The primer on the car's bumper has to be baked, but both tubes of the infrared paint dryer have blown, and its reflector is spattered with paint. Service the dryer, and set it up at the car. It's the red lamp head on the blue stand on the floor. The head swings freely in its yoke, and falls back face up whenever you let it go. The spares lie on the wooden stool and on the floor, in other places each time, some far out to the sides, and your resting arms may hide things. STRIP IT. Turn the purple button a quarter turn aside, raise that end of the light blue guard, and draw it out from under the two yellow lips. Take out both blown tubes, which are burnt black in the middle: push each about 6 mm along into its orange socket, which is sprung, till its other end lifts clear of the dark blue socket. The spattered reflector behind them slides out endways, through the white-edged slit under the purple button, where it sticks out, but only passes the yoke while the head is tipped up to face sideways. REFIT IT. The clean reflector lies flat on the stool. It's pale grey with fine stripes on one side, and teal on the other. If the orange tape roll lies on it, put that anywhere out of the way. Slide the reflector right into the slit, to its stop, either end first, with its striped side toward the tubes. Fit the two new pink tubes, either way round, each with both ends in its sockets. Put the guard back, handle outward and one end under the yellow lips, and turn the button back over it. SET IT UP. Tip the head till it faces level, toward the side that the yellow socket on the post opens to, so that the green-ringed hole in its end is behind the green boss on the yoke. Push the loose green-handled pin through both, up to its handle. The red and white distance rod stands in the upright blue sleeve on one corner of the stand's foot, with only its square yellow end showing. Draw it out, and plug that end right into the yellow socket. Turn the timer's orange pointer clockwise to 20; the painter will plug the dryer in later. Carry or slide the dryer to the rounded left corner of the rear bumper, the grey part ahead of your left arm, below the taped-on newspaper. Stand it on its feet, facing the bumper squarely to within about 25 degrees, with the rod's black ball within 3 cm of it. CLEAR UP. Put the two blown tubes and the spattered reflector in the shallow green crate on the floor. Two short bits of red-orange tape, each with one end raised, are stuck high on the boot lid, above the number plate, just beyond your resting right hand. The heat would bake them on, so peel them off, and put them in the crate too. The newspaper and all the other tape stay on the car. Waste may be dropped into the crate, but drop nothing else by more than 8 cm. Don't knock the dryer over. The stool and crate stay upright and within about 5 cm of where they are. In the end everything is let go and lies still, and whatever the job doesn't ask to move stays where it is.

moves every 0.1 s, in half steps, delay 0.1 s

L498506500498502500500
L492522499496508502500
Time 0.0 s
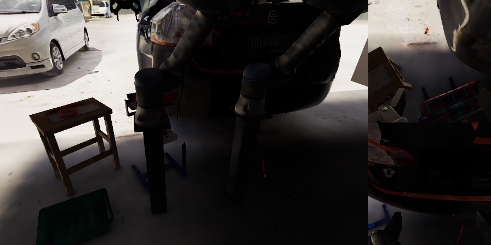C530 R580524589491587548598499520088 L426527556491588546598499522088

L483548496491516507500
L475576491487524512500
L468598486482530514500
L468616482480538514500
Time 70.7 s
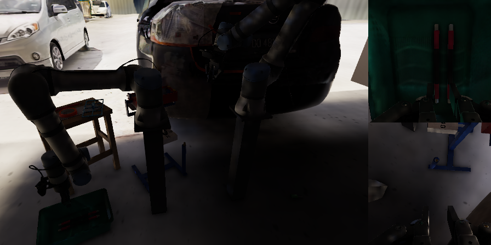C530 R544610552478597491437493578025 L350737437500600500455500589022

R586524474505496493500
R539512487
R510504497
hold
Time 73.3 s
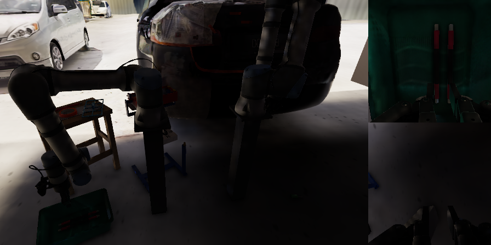C530 R627658541475596511596526487025 L350737437500600500455500589022

R515516470496530504500
R504508485498512502500
R500502496
hold
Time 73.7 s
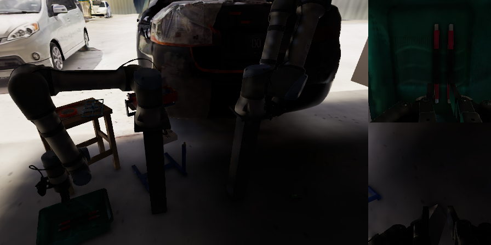C530 R630660536475596513591528470025 L350737437500600500455500589022

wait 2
R506506501498502500500
R523520507498510498500
R550540512496520496500
R576564515495530495500
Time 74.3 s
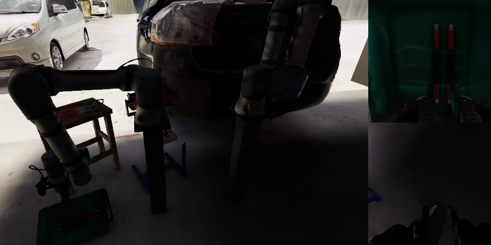C530 R632662536476596513590527467025 L350737437500600500455500589022

R598588511493538493500
R615612503493546491500
R625636485491552491500
R631656465491556491500
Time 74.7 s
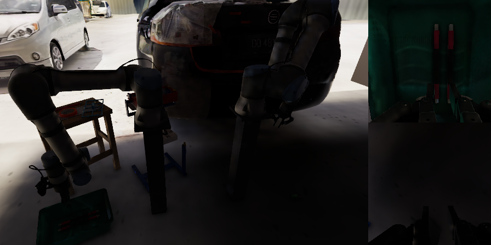C530 R653682538485598514579520442025 L350737437500600500455500589022

R626674441489560491500
R613686416489562489500
R594694394489564489500
R570696377489564489500
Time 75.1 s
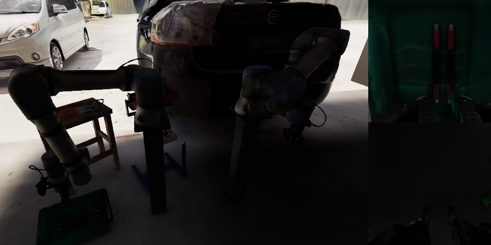C530 R672710527495599511556512418025 L350737437500600500455500589022

R545690368489562491500
R519678367491558491500
R499660371493552491500
R482640383493546493500
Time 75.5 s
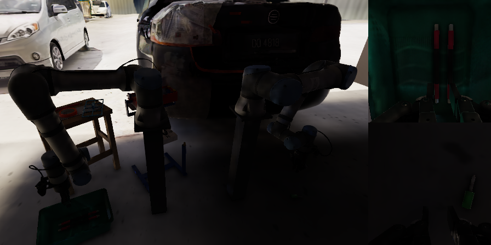C530 R680743504504600505522504403025 L350737437500600500455500589022

R476614400493538495500
R473584425496528496500
R482550454498518496500
R492522481498508498500
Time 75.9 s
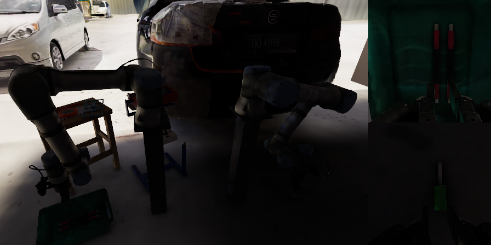C530 R676763487508600500500500400025 L350737437500600500455500589022

R500506496
hold
hold
hold
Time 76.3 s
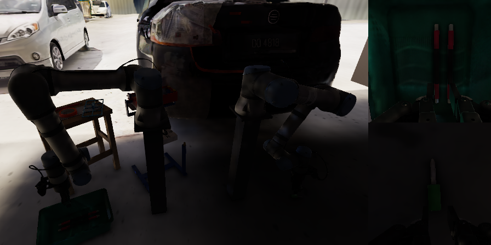C530 R675764486509600499498500400025 L350737437500600500455500589022

R502512502500498500522
R502524502500498500522
R502534504500496500521
R502534504500496500509
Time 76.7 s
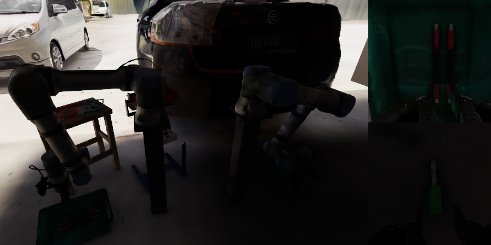C530 R676768486509600499499499400047 L350737437500600500455500589022

R504532504
R504528502
R502526502
R502526500
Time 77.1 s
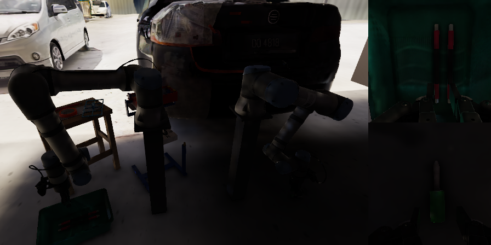C530 R676773486509600499500499400047 L350737437500600500455500589022

R500524500
R500516500
R500506500500500500460
R500502500502500500460
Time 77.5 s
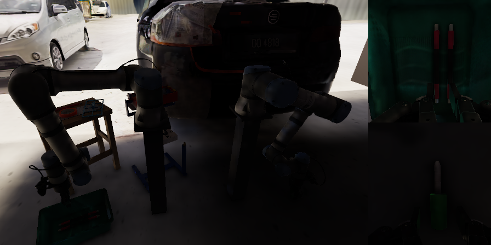C530 R677776486509600500500499400046 L350737437500600500455500589022

R500500500502500500460
R500500500500500500470
R500500500500500500481
R500500500500500500481
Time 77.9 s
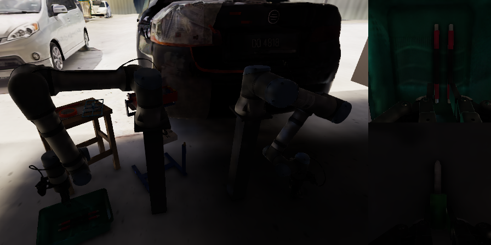C530 R676776486509600500500500400020 L350737437500600500455500589022

R500500500500500500481
hold
hold
hold
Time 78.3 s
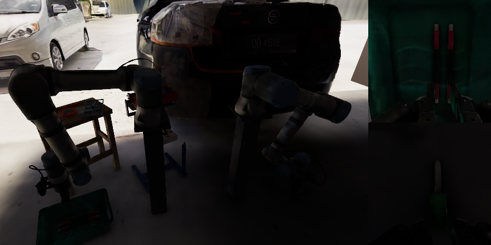C530 R677776486509600500500500400020 L350737437500600500455500589022

hold
R500488500
R500476500
R502466500
R504464502
R502464502
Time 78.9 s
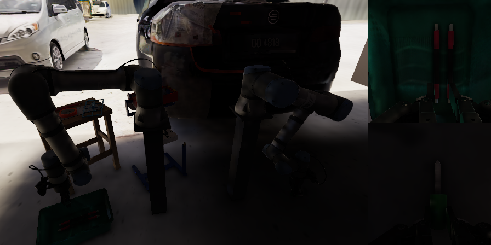C530 R676772486509600500500500400020 L350737437500600500455500589022

R502466502
R502480500
R502492502
R502498500
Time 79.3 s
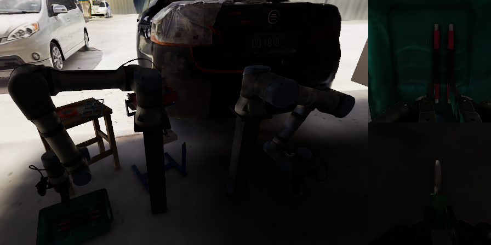C530 R676768486509600500500500400020 L350737437500600500455500589022

hold
L484490504
L443462513500496504500
L383418532503492508500
L328370558505486511500
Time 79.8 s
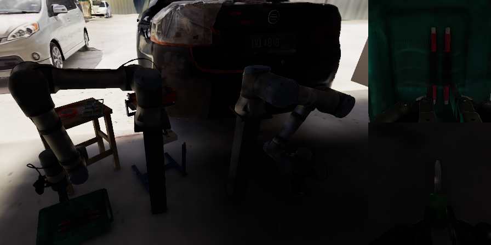C530 R676768486509600500500500400020 L345733438499600501454499589022

L293322593508484513500
L359370571505488509500
L362346597507488509500
L365312633509484509500
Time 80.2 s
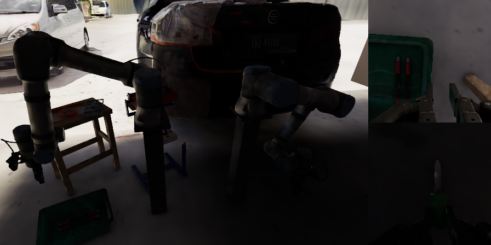C530 R677767486509600500500500400020 L316708451492600504447493584022

L375326621509488509500
L403320632509488509500
L425312648513488507500
L431328633509490507500
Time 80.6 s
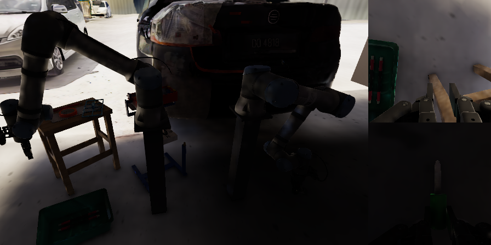C530 R677767486509600500500500400020 L293671479486599510440484578022

L459350618511492505500
L478374601508492501500
L478368605508492503500
L491438547
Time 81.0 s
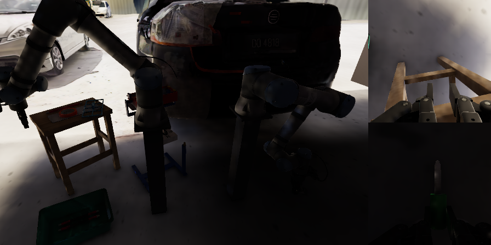C530 R677767486509600500500500400020 L287649496484598514437479574022

L497484512
hold
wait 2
L505498526500500496500
L518500588497498488500
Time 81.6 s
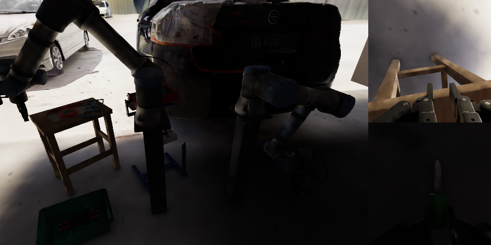C530 R677767486509600500500500400020 L287644501484598515436478574022

L542502668490496481500
L569504726483494478500
L590502737479494478500
L595498708480496482500
